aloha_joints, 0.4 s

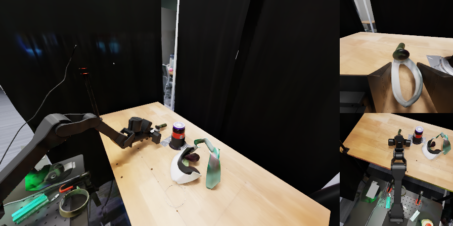R joints 23 146 86 41 0 1, 593 247 37, 87 37 -32, 38 -92 -2, 47. Camera 332 -320 501, 48 74 -47, 85 -53 3
[0.395, 2.543, 1.505, 0.710, -0.003, 0.025, 0.55]

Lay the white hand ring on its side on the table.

[0.397, 2.566, 1.509, 0.737, 0.006, 0.029, 0.46]
